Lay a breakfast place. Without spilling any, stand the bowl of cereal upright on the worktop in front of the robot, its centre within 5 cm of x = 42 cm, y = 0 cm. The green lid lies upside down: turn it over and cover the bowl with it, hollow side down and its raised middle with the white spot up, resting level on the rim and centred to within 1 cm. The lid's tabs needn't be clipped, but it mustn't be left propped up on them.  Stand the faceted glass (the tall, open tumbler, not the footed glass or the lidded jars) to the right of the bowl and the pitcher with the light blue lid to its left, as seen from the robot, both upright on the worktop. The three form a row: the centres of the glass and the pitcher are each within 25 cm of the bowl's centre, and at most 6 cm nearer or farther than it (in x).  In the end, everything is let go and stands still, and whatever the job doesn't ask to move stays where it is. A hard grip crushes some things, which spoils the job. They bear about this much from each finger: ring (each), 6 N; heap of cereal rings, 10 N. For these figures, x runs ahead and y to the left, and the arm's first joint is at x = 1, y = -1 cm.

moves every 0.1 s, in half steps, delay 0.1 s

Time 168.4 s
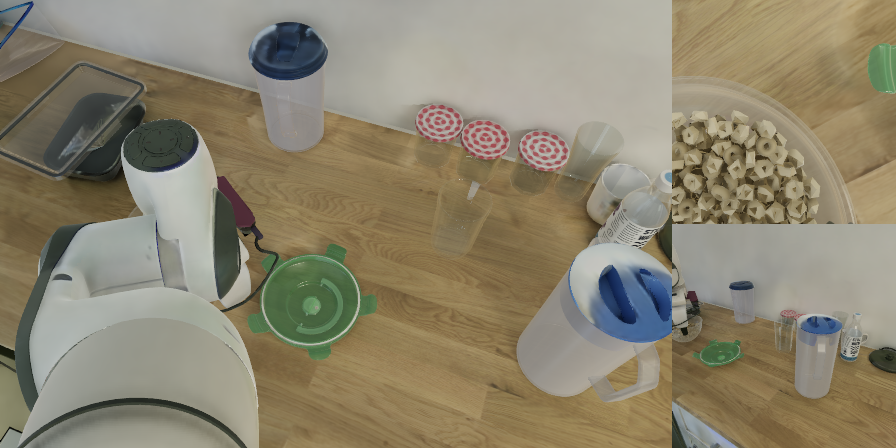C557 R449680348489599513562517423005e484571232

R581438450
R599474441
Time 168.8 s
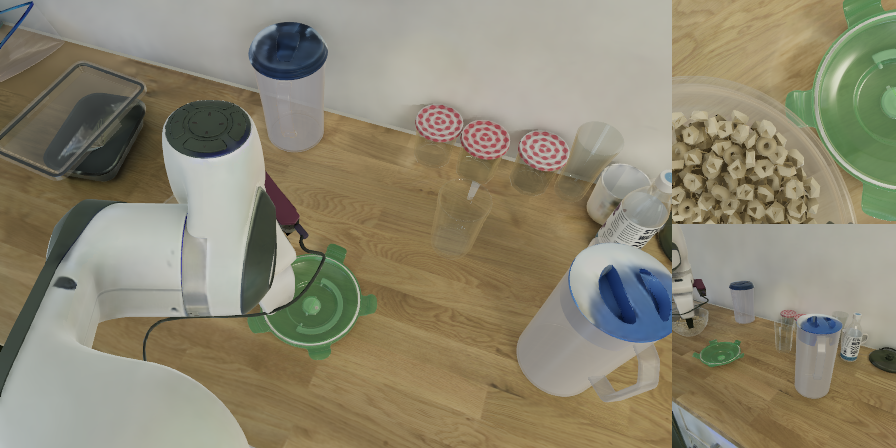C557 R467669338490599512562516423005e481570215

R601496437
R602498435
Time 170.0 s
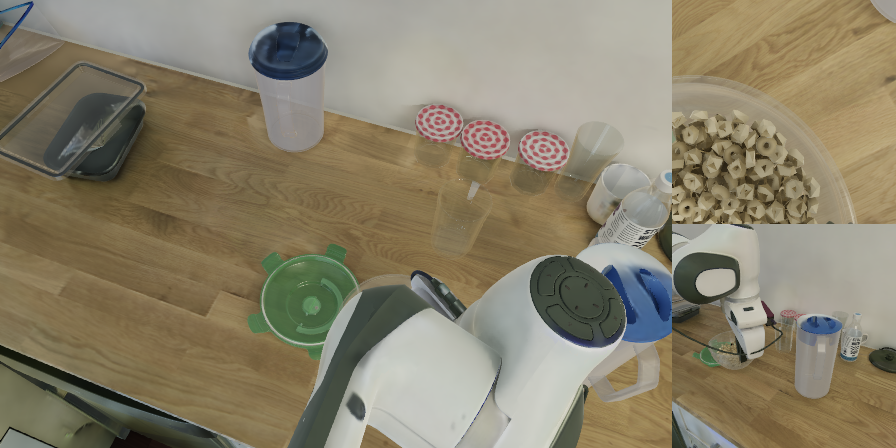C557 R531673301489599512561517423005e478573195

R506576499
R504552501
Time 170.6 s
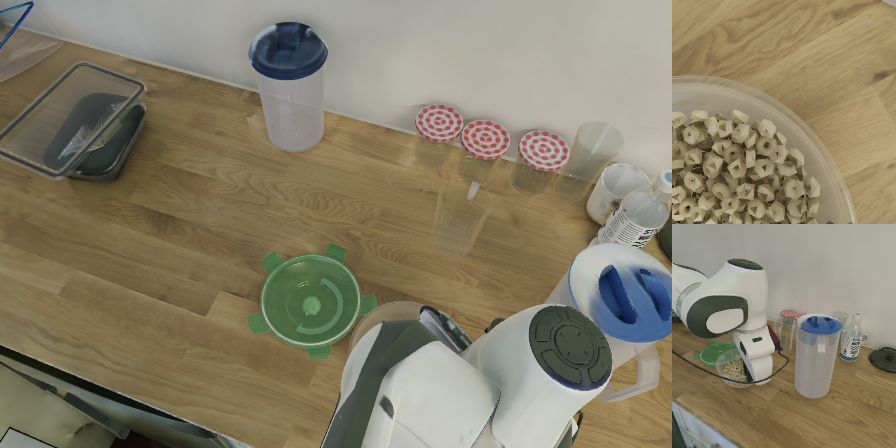C557 R534688300490599512562516423005e483571202

R498498502
R496498501
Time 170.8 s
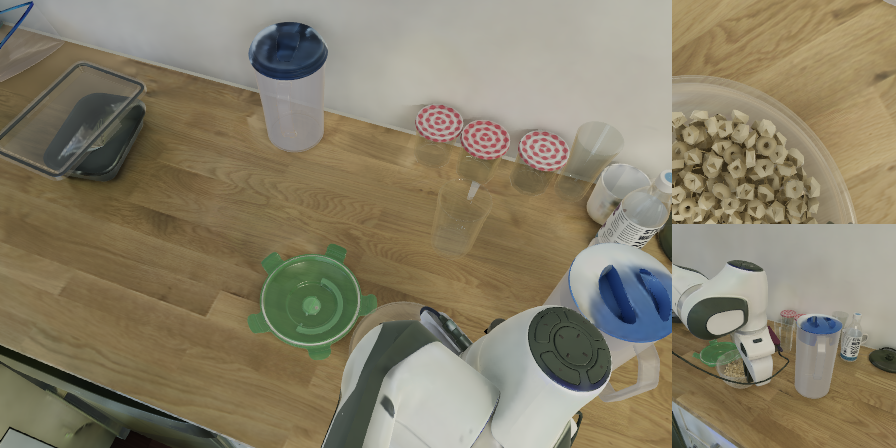C557 R534688300490599512562516423005e483571202

hold
hold
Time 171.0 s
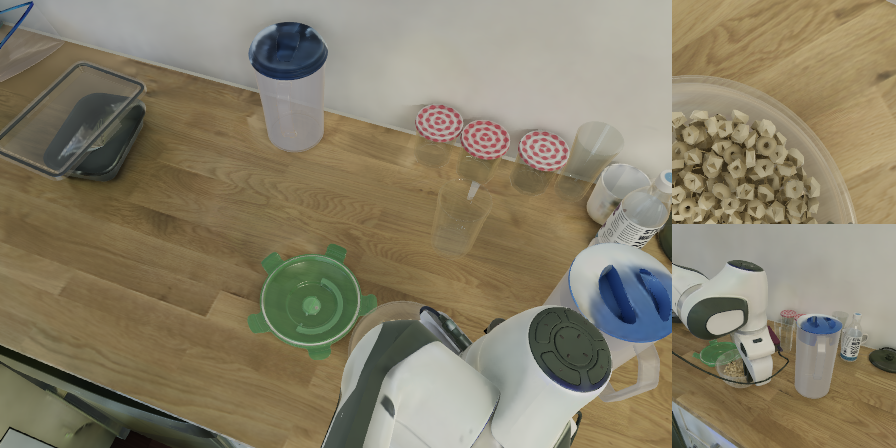C557 R534688300489599513562517423005e483571202

hold
hold
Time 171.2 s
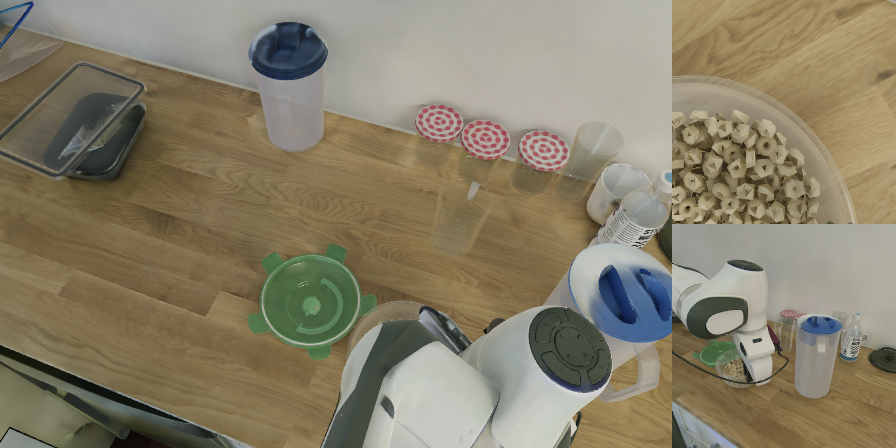C557 R534688300489599513562517423005e483571202

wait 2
R500500500502500500529
R500500500502500500529
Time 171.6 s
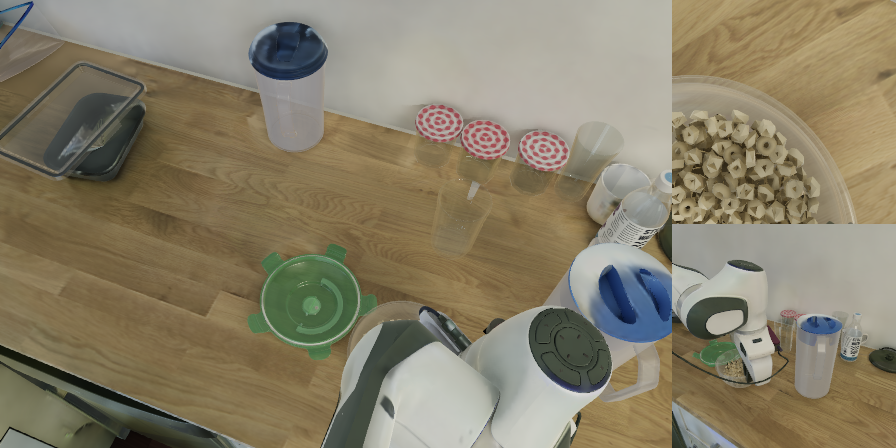C557 R534688300489599513562517423009e483571201

R500502500500500500521
hold
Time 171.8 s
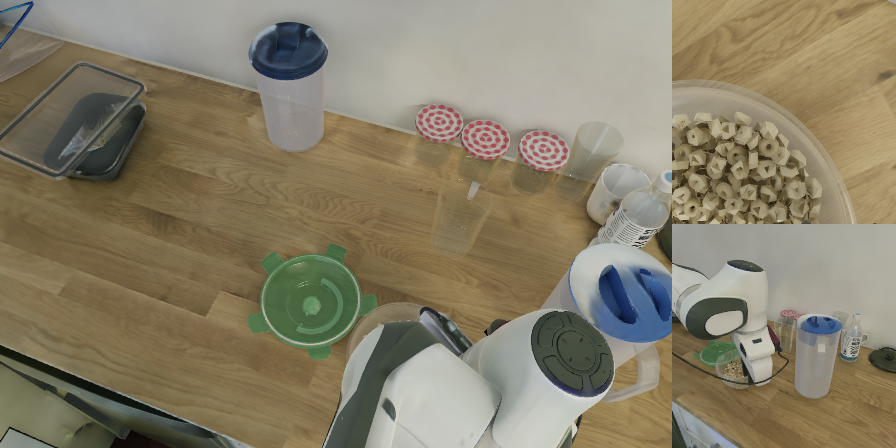C557 R534688300489598514562518423031e483571201

hold
hold
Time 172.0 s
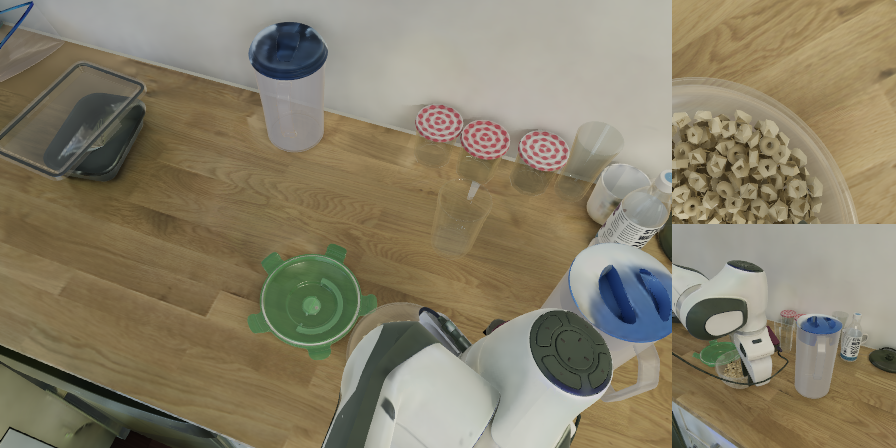C557 R533688300489598513562517423033e483571201

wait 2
R505472495501502494500
R508444491504504490500
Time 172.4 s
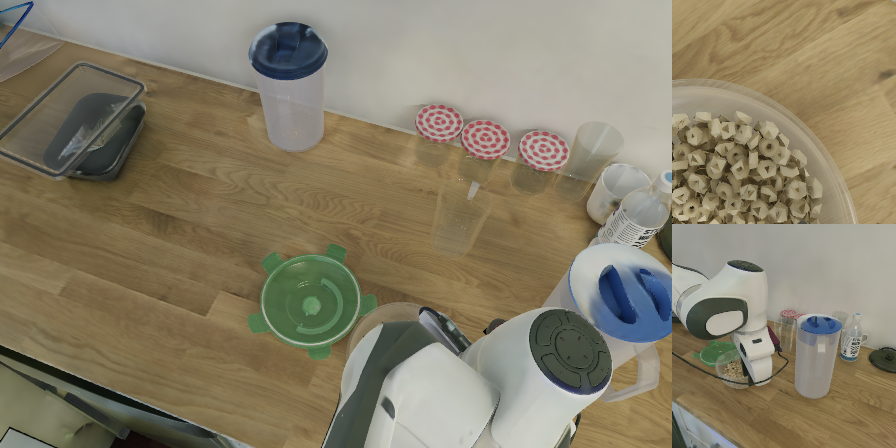C557 R534688300489599513562517423033e482571200

R489410492507506483500
R470400497508508477500
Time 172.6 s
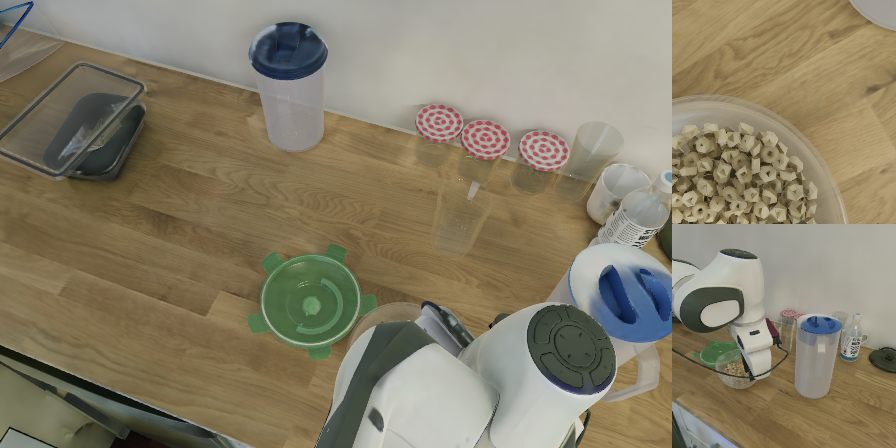C557 R535683300493599515561516423033e480572198

R432424517508510473509
R408452532508510473509
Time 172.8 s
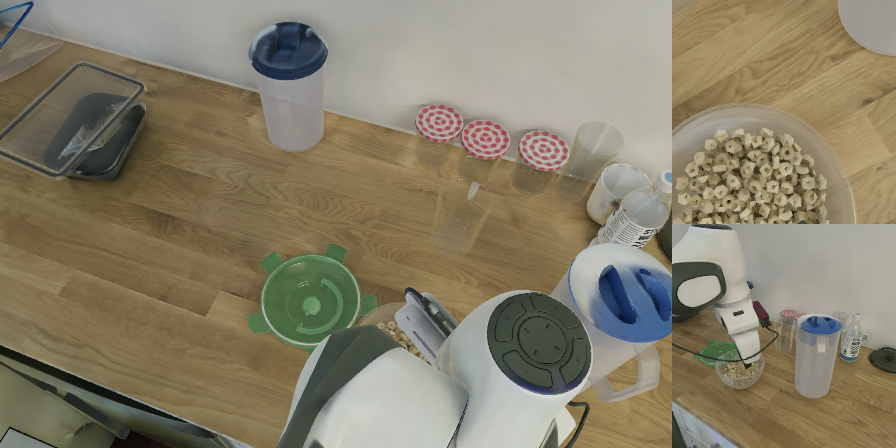C557 R530670301504598519560513421035e471577187

R394472542510510473511
R396468544512512474507
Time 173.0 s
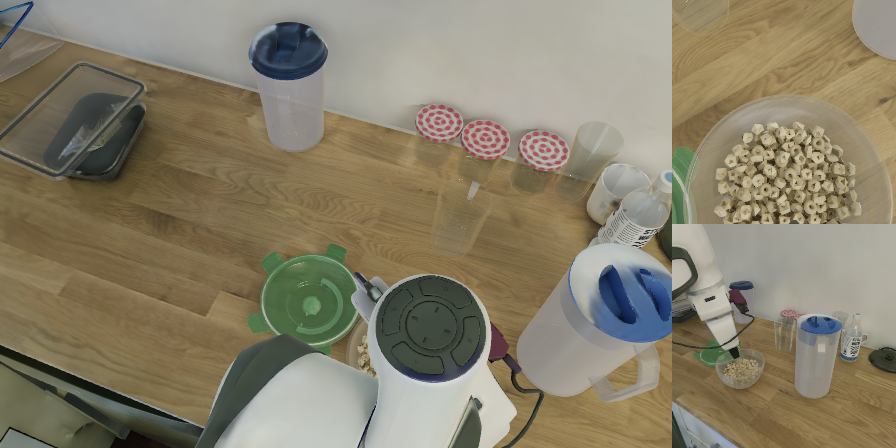C557 R520665305514596522559510420043e465582181

R396480540510512473510
R394494542511510471507
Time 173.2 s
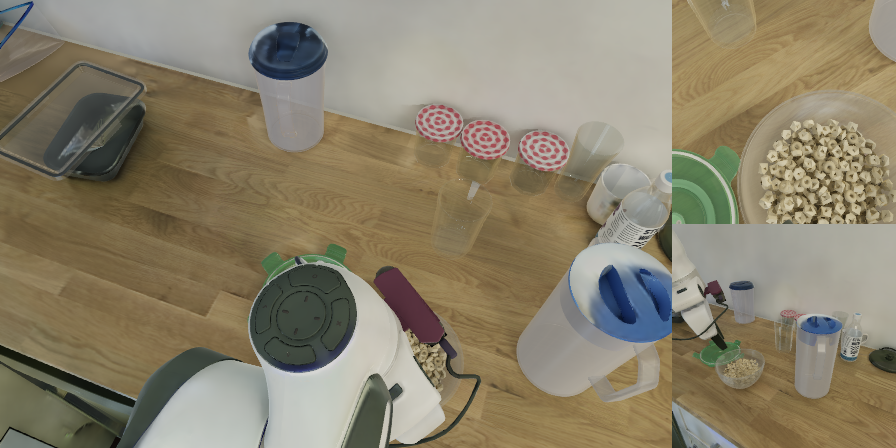C557 R509662309525593525556507418049e460585178

R396518544511510471505
R402528543511512471500
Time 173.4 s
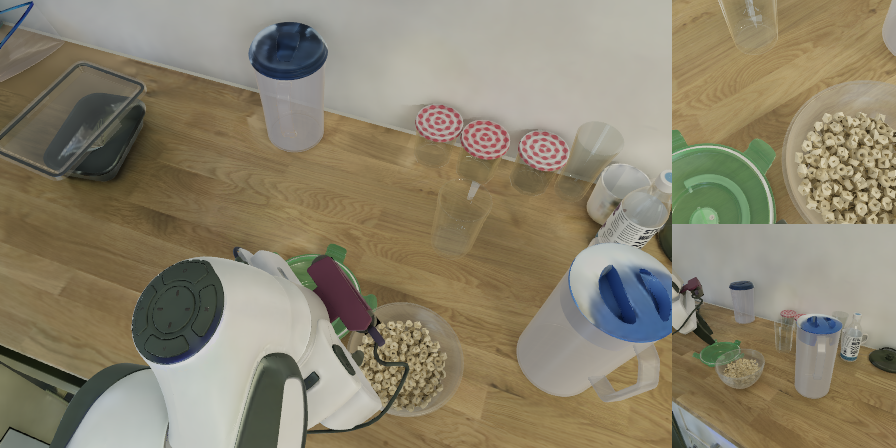C557 R501662313533591527555506416054e457587178

R408546542508512473500
R410556544510510475500
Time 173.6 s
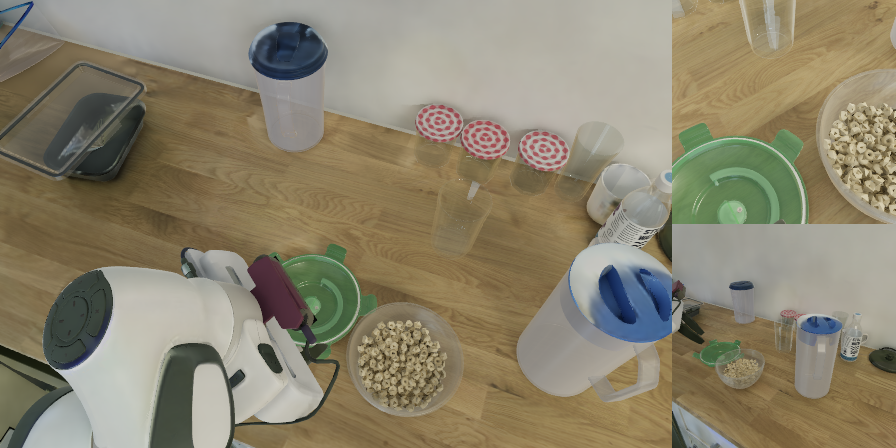C557 R487666318545584530551503414056e451589181

R414564541510510477500
R415566539510510475500
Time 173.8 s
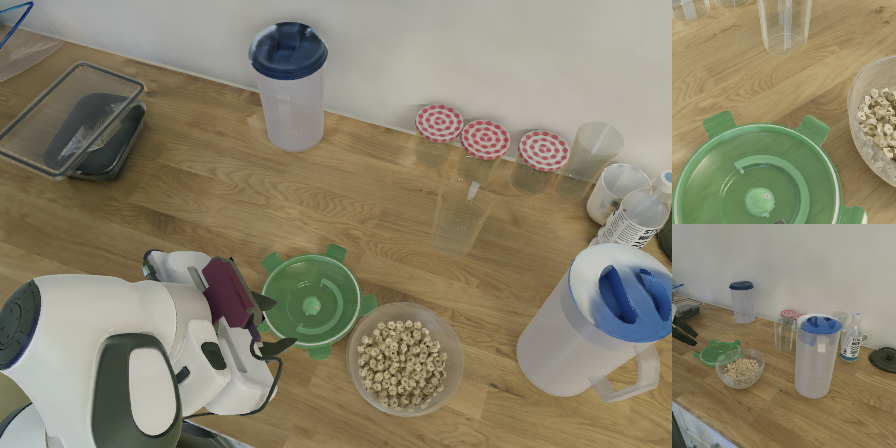C557 R478672322553579531549502413056e445590186

R425560536507510479500
R434554534505508481500
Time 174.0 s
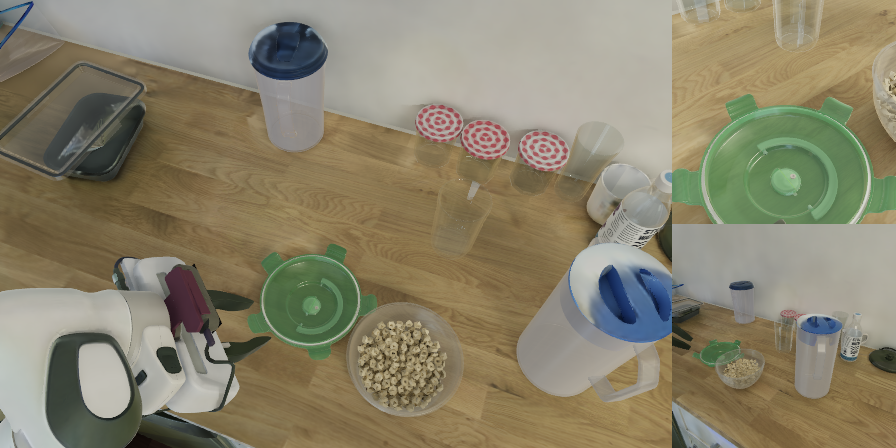C557 R469679325560573532546501411056e438593191

R460532522504506487500
R476518512504504490500
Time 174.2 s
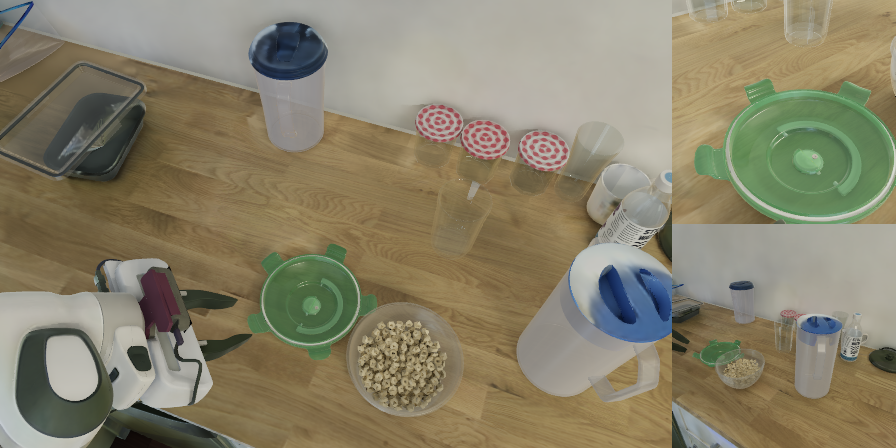C557 R463684329565569532544500410056e432596196

R493504503
hold
